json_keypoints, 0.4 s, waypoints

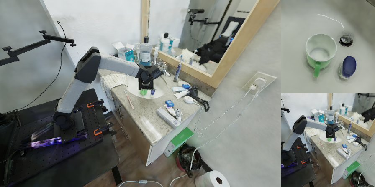R 528 5 17, 43 56 -71, 83 -56 6, 53. Camera 196 -449 518, 38 61 -70, 85 -52 1
{"arm": {"points": [476.1, -62.4, 101.8, 497.4, 25.2, 14.6, 557.6, -15.2, 19.0]}}

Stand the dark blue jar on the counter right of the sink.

{"arm": {"points": [509.2, -71.9, 81.1, 545.7, 28.0, 13.9, 604.0, -19.7, 16.8]}}
